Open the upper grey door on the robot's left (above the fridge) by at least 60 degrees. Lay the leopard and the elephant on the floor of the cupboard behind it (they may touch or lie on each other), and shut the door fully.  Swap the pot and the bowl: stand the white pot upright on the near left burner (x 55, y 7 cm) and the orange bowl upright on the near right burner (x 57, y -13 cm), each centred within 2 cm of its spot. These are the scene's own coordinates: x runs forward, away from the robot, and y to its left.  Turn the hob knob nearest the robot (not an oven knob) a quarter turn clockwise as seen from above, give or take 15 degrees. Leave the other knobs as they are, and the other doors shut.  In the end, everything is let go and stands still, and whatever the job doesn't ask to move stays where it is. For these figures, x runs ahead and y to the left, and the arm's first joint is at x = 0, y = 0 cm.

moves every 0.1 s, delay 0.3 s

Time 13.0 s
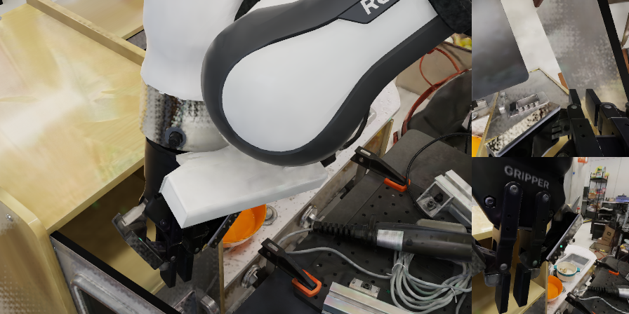C545 R488626333489597477418478448015e598505340

R522513546504507501508
R515511536504505501500
R514512537505505502506
R514513539506506502506
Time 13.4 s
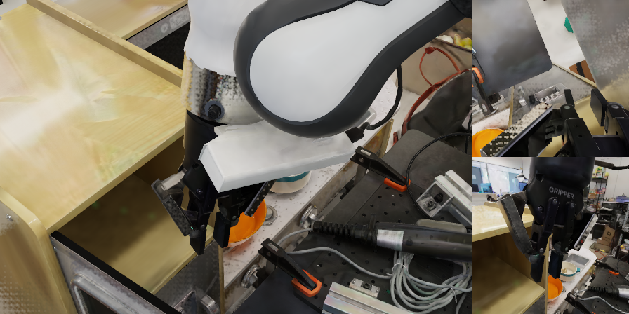C545 R496629346489597479414480453026e603505339

R516515545507507501505
R513512538506505501500
R513512539506506501507
R513513541506506501507
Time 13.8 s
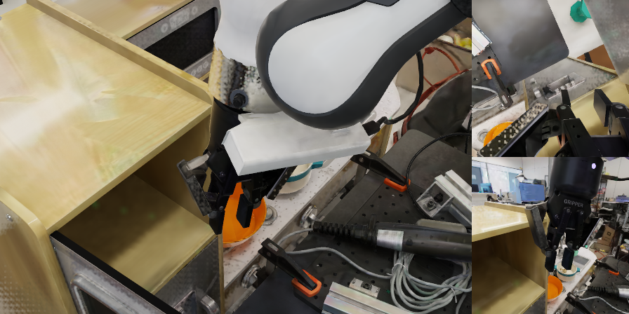C545 R501633355487598483411481458032e604505339

R516515546507507501505
R512512537505506501500
R512513538505506501506
R512514539505507500506
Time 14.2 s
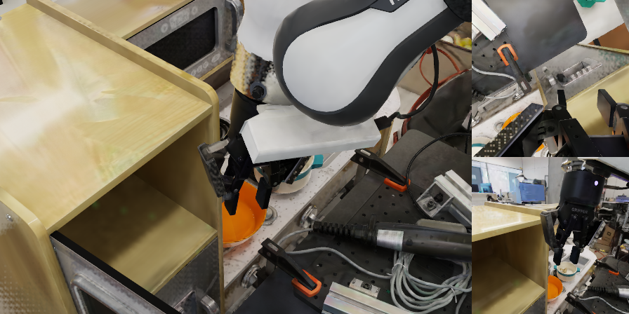C545 R506636366487598488408483464039e604505339

R514517545506508500505
R510515537505506500500
R509518538504507500505
R508521539504507500505
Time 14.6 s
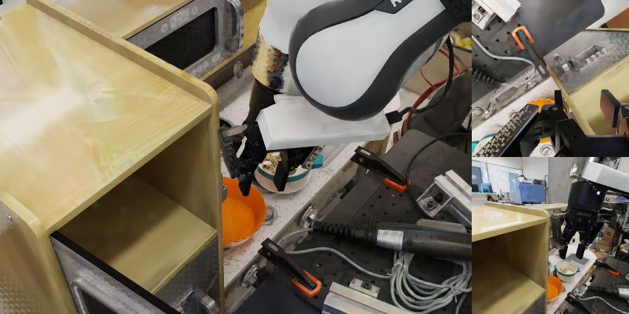C545 R511640376486599493406484469045e604505340

R509524545504508500500
R507521537503507500500
R506523537503507500500
R505524539503508500500
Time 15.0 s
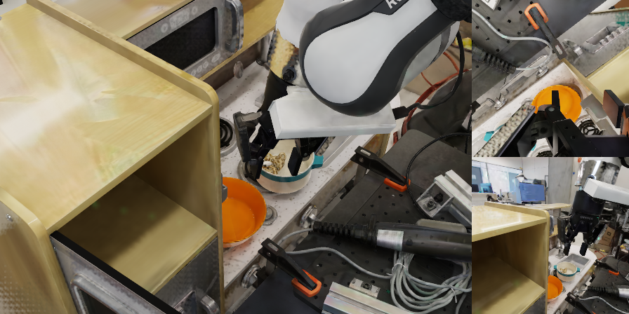C545 R515643386485599497404485475051e601505342

R505526544503509500500
R503522536502507500500
R500524538501507500500
R498526541501508501500
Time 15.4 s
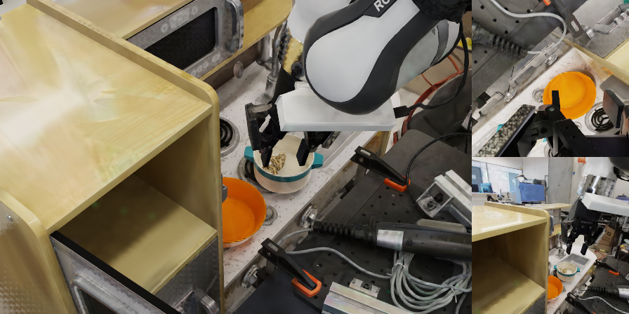C545 R519648396485599501403485482050e596505347

R498529546501509501500
R497526539501507501500
R497529540501506501500
R496530542501506501500
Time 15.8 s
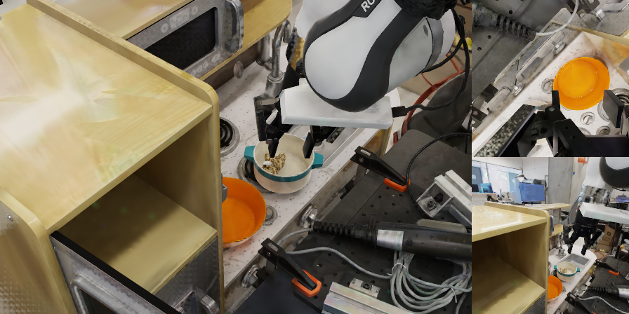C545 R521654405485599504402485490050e591506354

R497533546501507501500
R497528539501505501500
R497531541500505501500
R497532543500506501500
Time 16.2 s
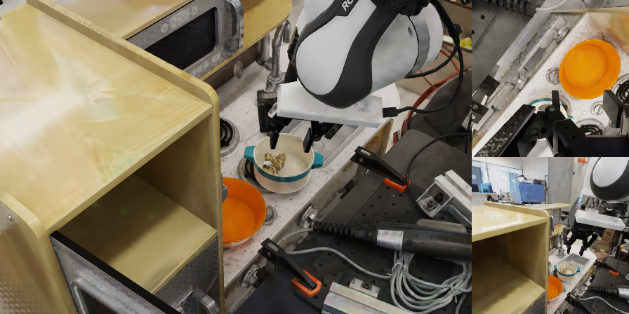C545 R522659415484599505401484498050e585509363

R497534547500507502500
R497530539501506502500
R497532540501506502500
R497533540501506502500
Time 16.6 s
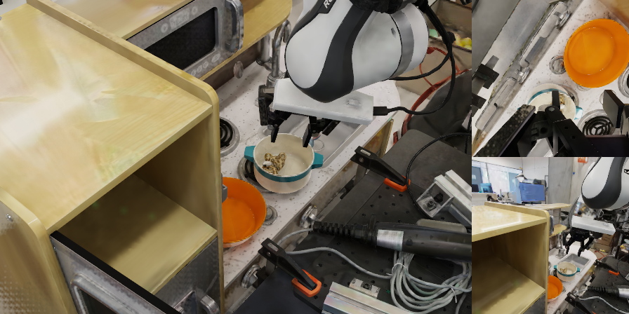C545 R523666425484598506401484505050e579513372

R497535544500507502500
R496530537500505501500
R496533539500506502500
R497535540501506502500
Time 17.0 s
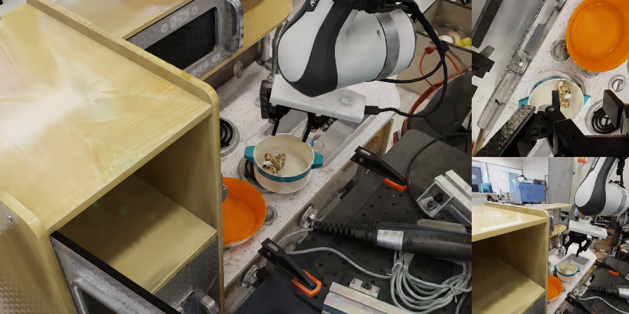C545 R524672435483598508402482512050e576518381

R498538545501507502500
R499533536501505502500
R497537532501504501500
R496538527501503501500
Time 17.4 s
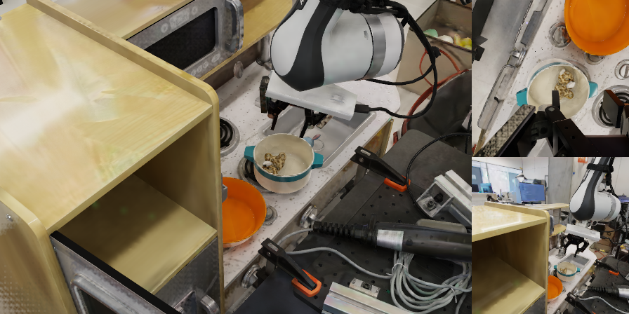C545 R524678444483598508404481519050e574524390

R494538524501503501500
R496536522501503501500
R497533521
R499525517
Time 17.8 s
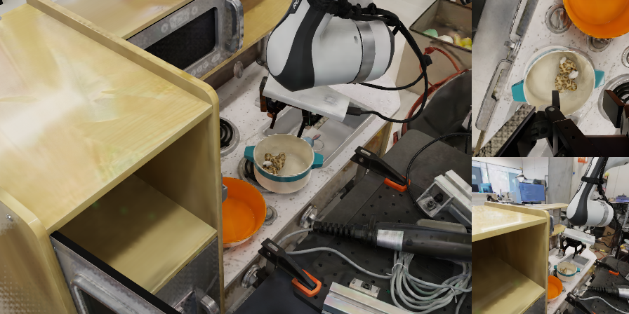C545 R524686452482598509405481523050e572531397

R499523513
R499521510
R499520509
R499521508
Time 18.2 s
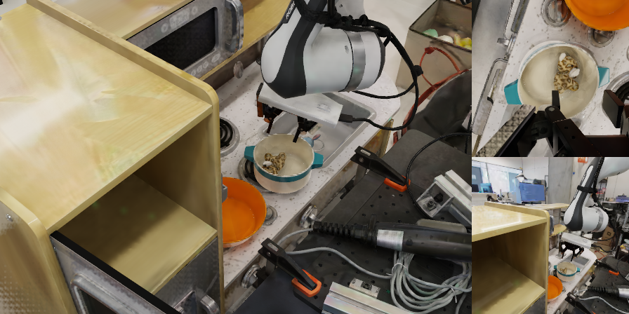C545 R523692456482598509405480526050e570536401

R499521508
R499521508
R499519507
R499517507
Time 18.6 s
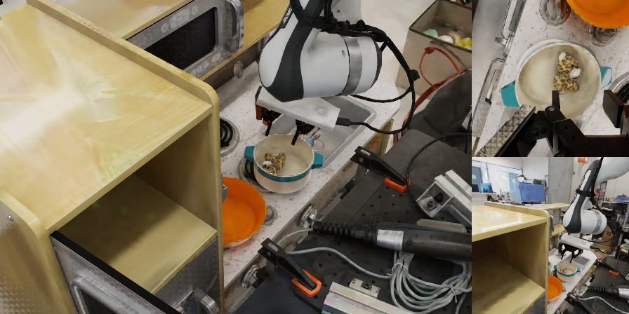C545 R523695456482598509406480526050e569539403

R500514506
R500512506
R501511505
R501510505
